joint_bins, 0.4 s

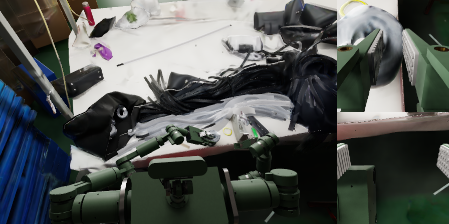R joints 123 -86 74 133 16 -146 -150, 318 -435 138, 29 1 -96, -2 -100 -2, 85. L joints -121 -125 149 -50 -34 48 30, 400 -275 82, 3 -77 -63, -100 -4 0, 21. Camera -124 30 1277, 54 -3 -84, -7 -100 -1

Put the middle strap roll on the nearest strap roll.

128 128 128 128 128 128 128 255 129 128 128 130 128 126 130 0
